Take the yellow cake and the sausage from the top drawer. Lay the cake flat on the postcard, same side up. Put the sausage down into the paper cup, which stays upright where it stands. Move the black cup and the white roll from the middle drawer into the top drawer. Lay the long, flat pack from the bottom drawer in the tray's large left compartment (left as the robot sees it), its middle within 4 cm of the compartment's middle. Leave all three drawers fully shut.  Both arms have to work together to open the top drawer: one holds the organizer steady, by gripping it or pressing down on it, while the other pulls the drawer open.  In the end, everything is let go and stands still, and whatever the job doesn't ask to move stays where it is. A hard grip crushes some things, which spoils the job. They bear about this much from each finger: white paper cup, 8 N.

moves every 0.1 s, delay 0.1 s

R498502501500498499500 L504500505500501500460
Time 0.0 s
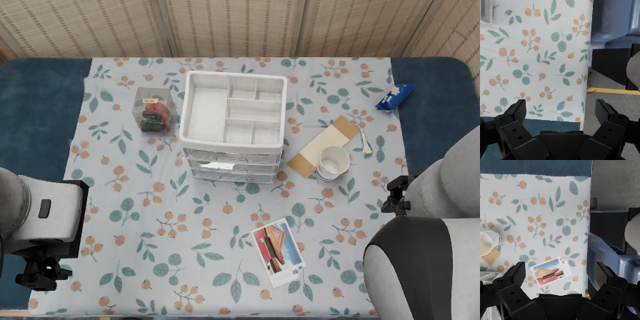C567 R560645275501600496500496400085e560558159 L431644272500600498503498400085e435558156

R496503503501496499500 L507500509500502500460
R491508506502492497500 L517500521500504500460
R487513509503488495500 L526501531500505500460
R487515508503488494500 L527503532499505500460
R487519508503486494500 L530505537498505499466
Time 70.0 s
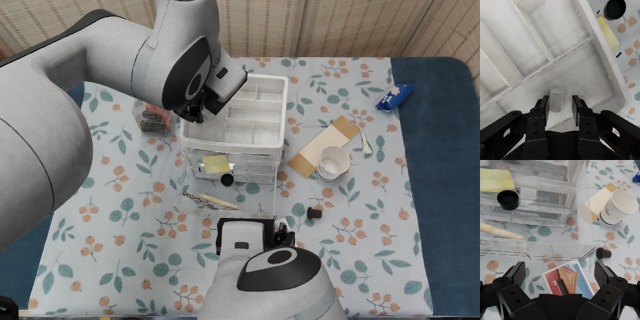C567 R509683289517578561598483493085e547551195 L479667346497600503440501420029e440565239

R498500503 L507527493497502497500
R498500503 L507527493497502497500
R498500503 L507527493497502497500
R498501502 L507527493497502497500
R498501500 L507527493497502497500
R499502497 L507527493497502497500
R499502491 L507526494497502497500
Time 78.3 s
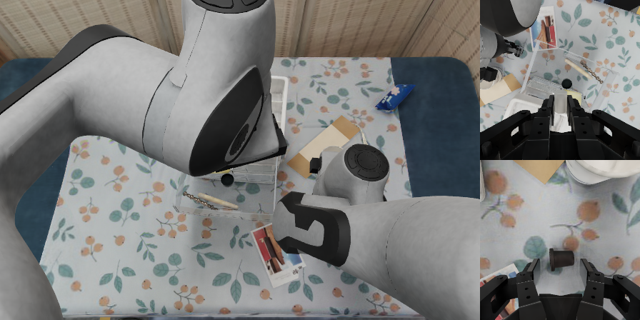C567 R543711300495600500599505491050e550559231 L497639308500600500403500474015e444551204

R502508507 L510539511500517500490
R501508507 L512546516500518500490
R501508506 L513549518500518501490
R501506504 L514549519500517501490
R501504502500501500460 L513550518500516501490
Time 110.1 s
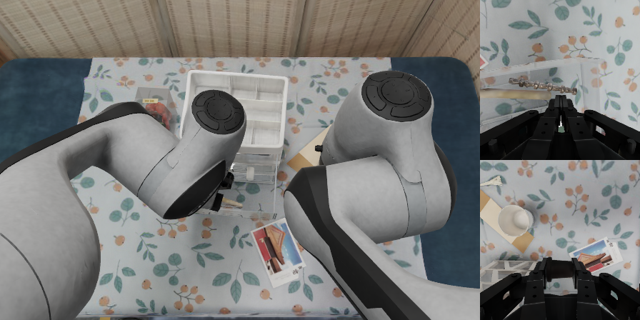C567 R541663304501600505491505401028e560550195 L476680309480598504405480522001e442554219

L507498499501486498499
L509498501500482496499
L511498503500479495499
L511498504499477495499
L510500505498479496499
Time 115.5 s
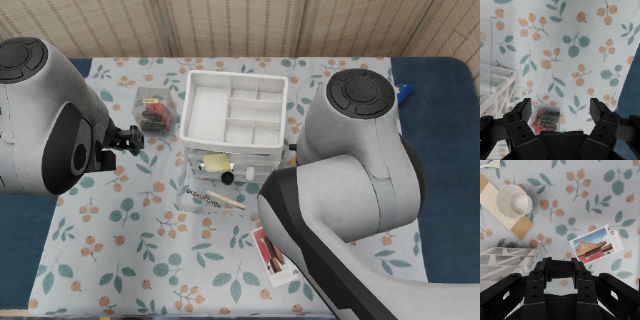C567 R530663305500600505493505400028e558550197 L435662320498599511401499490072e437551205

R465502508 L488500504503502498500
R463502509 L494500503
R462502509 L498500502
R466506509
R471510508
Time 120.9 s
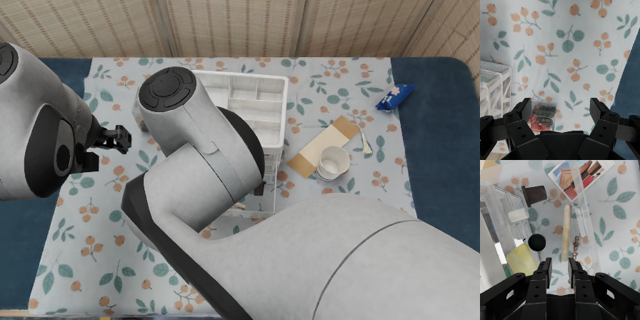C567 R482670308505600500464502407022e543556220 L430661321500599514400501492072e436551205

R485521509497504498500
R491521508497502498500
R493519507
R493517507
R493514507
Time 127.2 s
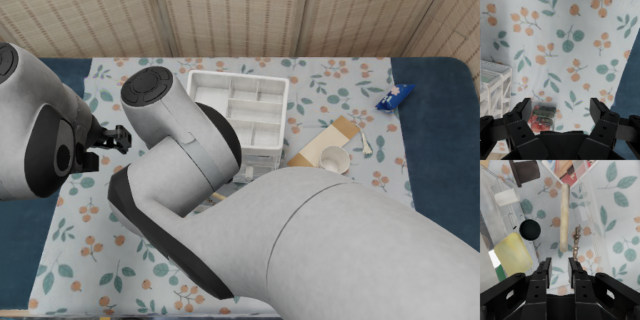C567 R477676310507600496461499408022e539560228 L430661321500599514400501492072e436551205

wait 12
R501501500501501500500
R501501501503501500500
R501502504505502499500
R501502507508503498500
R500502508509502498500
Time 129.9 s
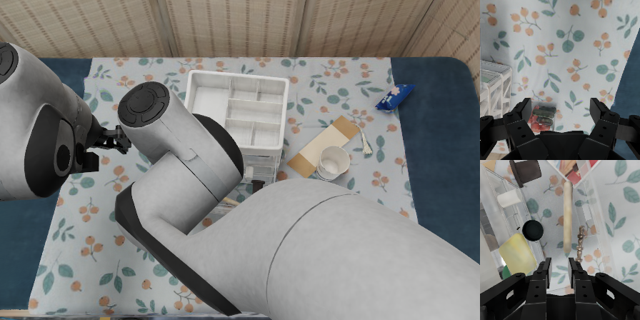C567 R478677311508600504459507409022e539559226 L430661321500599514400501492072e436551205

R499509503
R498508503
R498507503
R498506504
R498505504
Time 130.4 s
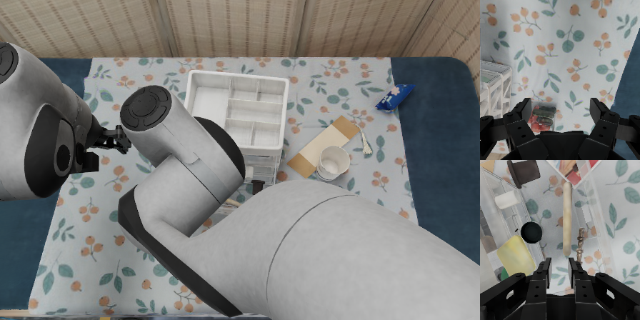C567 R478679311509600505459508409022e539559226 L430661321500599514400501492072e436551205

R497505503
R497505503
R496505501499500501500
R495505499498500501500
R495505497497500502500
R494505495496500502500
R493505495495500502500
R493504494495500502500
R493504495495500502500
R494503495496500502500
R494503496496500502500
R494503496496499502500
R494503496496499502500
R494503496496499502500
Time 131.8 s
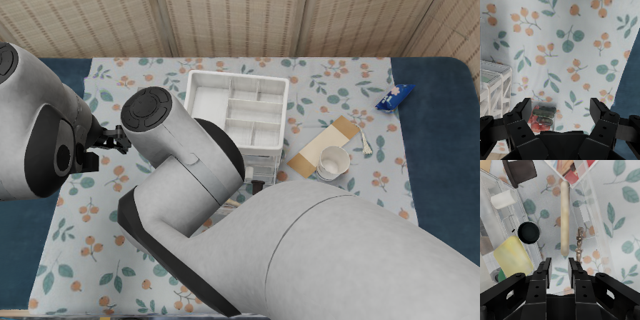C567 R477679310508600504458507410022e539559227 L430661321500599514400501492072e436551205

R495503497496499501500
R496503498497499501500
R496502500
R497502502
R498501503
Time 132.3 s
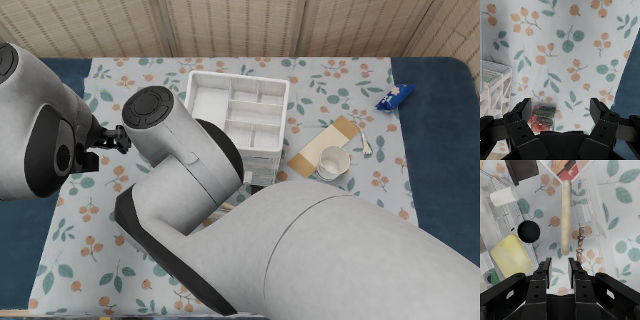C567 R476680308506600500459503409022e539559227 L430661321500599514400501492072e436551205

R499501503
R500501503
hold
hold
hold
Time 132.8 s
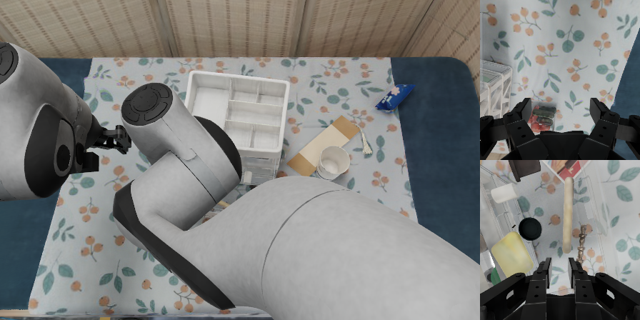C567 R476680309506600500459502409022e538560228 L430661321500599514400501492072e436551205

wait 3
R501499500
hold
R501498500
R501498500
R501497500
R501497500
R501497499
R501498498
R500498497
R499498496
R499498495
R498498494
R498498494
R498498494
R499498495
R499498495
R499498495
R500498495
R501498496
R501498497
R502497497
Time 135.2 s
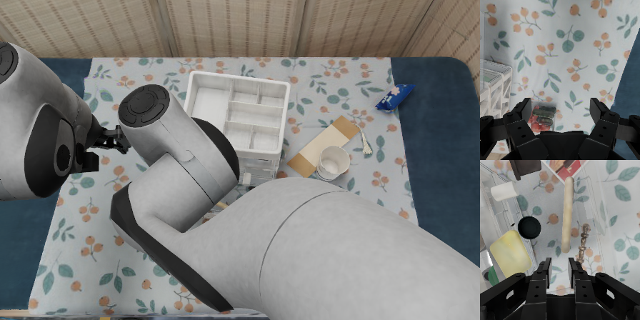C567 R475680308506600500459502409022e538560228 L430661321500599514400501492072e436551205

R502498498
R502498499
R502499500
R502500501
R502500502
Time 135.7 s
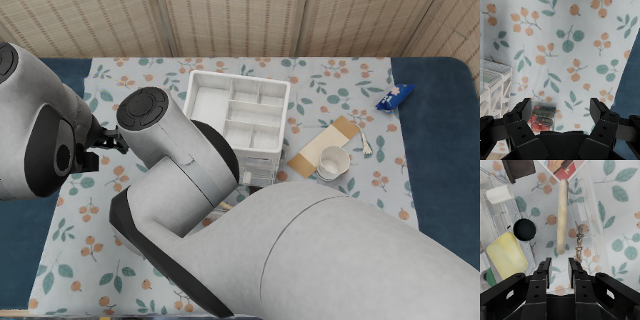C567 R475679307506600500459503409022e538559227 L430661321500599514400501492072e436551205

R502500502
R502500502
R501499502
R500499502
R499499502
R499499501
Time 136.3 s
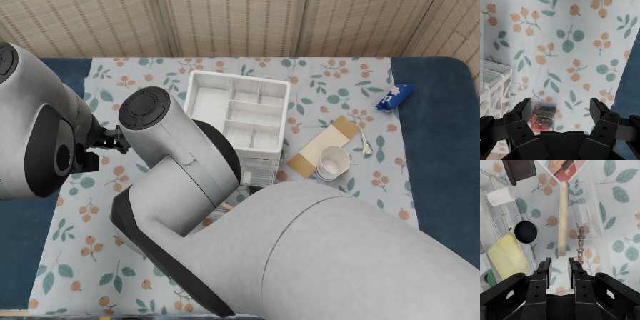C567 R476679307507600500458503409022e539559227 L430661321500599514400501492072e436551205

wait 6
R500500500
R502500499499500500500
R504500498
R507500496498501499500
R510500495498502499500
R512500493497502499500
R513500491497502499500
R511500492497502499500
R511499492497502499500
R511499492497502499500
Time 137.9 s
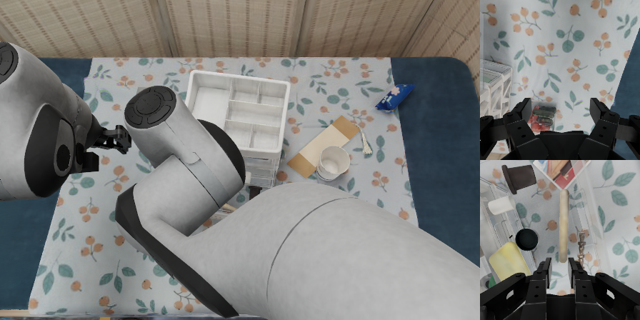C567 R478680306507600498456502410022e539559226 L430661321500599514400501492072e436551205

R511499493497501499500
R510499493497501499500
R508499494
R507499495
R506500495
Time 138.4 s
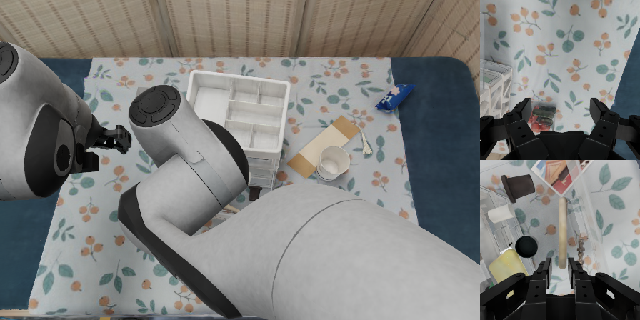C567 R480680305508600497455501411022e540559225 L430661321500599514400501492072e436551205

R505501495
R504501496
R503502497
R501501498
hold
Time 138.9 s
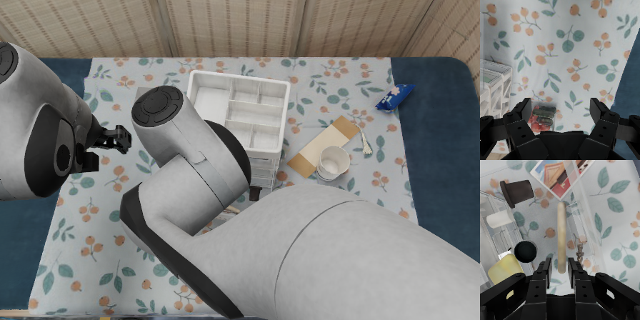C567 R481680305508600496455500411022e540558225 L430661321500599514400501492072e436551205

hold
hold
R501501499
hold
R500501499
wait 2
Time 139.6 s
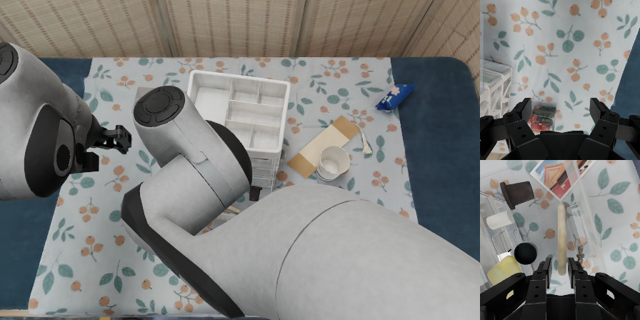C567 R481680304508600495455499411022e540558225 L430661321500599514400501492072e436551205

hold
hold
hold
R499501500500500500478
R499501500500500500478
R499501500500500500481
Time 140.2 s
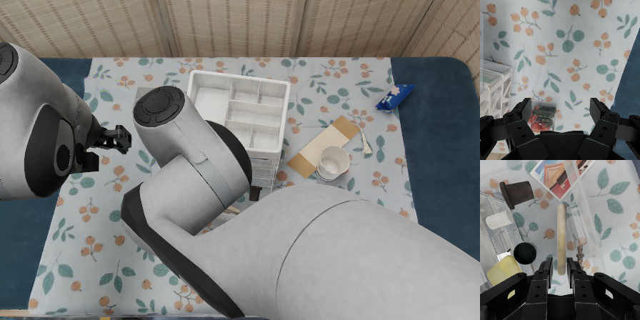C567 R481680304508600495455499411015e540558225 L430661321500599514400501492072e436551205

R500501501500500500490
R501501501500501500490
R501501501500501500490
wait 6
R501500501500498500490
R501500501500497500490
R501499502500493500490
R501498502500489500490
R501495503500487500490
R501493503501486500490
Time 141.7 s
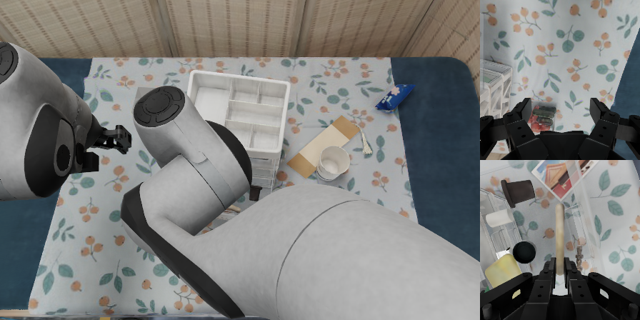C567 R481680304508600495459499409010e540558225 L430661321500599514400501492072e436551205

R501483503501488500490
R500473503501490499490
R500461502501493499490
R499453502501495499490
R498455502501497500490
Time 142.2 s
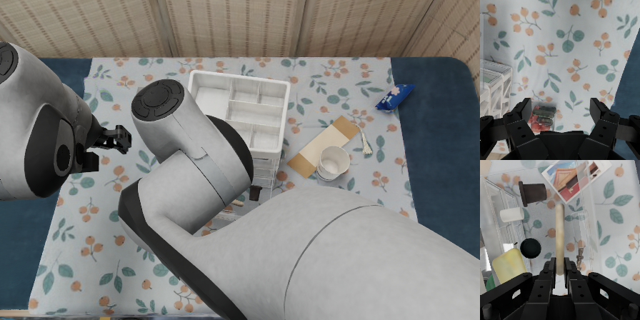C567 R482675305509600496469499405010e541557223 L430661321500599514400501492072e436551205

R497461501
R497474500
R497485500
R497492501
R497495501
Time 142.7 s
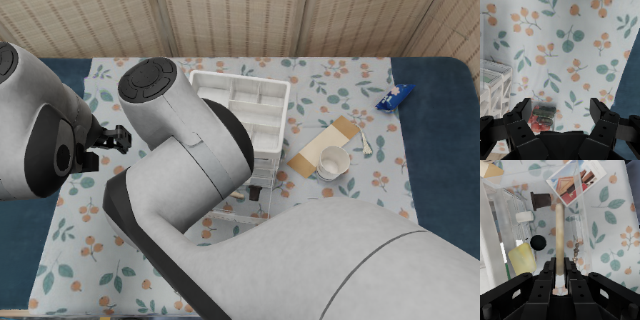C567 R482665305509600497469500405010e544555218 L430661321500599514400501492072e436551205

R497495501
R496496501
R497496502
R498498501
hold
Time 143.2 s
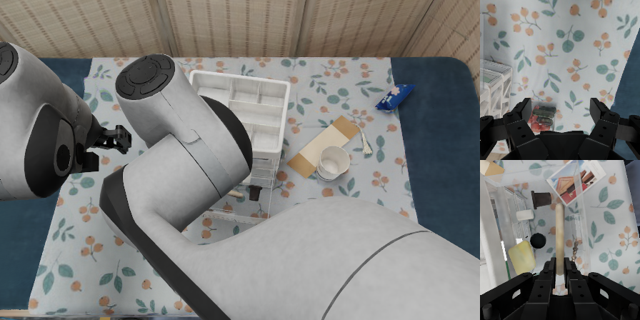C567 R481664305509600497471499404010e544555218 L430661321500599514400501492072e436551205

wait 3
R504500502501500502490
R508498503502500503490
R521492506504501509490
R532487509507502513490
R544482510510503517490
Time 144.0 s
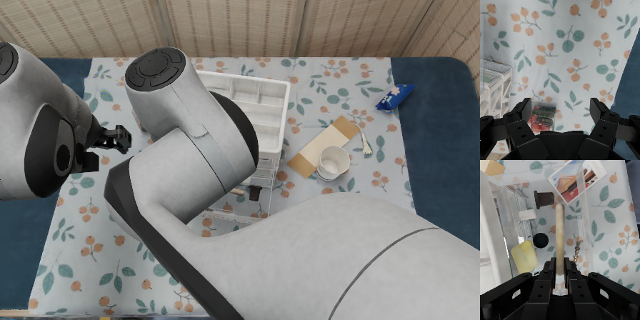C567 R483663307504600496471498404010e545555217 L430661321500599514400501492072e436551205

R551479508511503518490
R548481503511503516490
R546481501511503516490 L501501499
R544482500511503516490 L502501499
R540484500511502515490 L503501499
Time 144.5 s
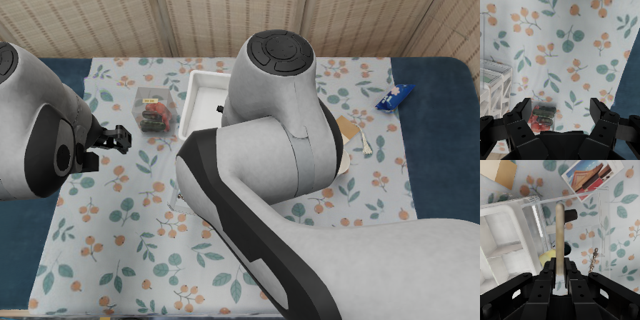C567 R498656313482598504468498405010e552551208 L430661321500599514400501492072e436551205

R543484501511503516490 L511500497503501500500
R544484502511503516490 L519500494505502500500
R541485502510503515490 L523500493506502500500
R541488503510503514490 L533501488509503500500
R539491504510503514490 L541501485512503500500
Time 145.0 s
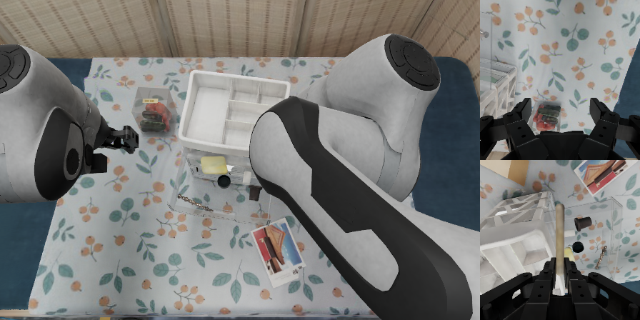C567 R513649317461591514465499406010e558550200 L435661322500599517400501493072e437551204

R537493505510504515490 L546501482513504500500
R536502507510504515490 L548501479514504499500
R534509508509504514490 L547500478514504499500
R532516509509503514490 L546500479514504499500
R522516505506502509490 L531500483511502499500
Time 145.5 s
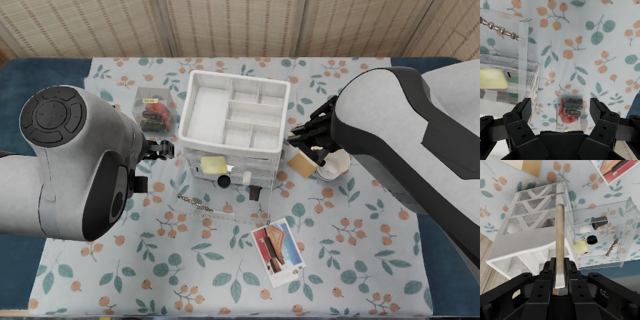C567 R526647322443578525461501408010e562550199 L452662319500595530400501499072e441550197

R520524508505502510490 L530501485510502500500
R519530511505502512490 L531503488509502500500
R520532513505502513490 L532504490509502500500
R525537517506502514490 L534507492507502500500
R527537520506502514490 L532509494505501500500
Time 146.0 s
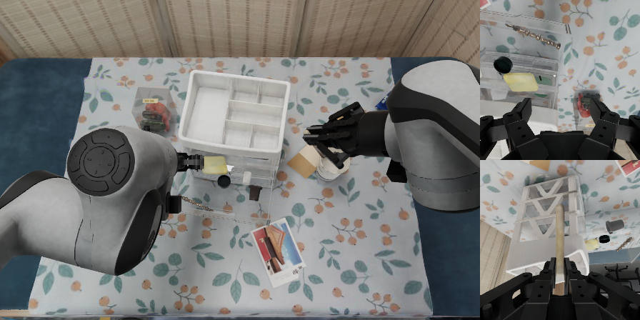C567 R533653326431565533458502409010e563551206 L466662315502592539400501502072e444550194

R526535521506502513490 L529510497504501500500
R521528517504501509490 L519509500
R517525515503501507490 L517510503
R513521513502501506490 L516510505
R512519511502501506490 L518510506
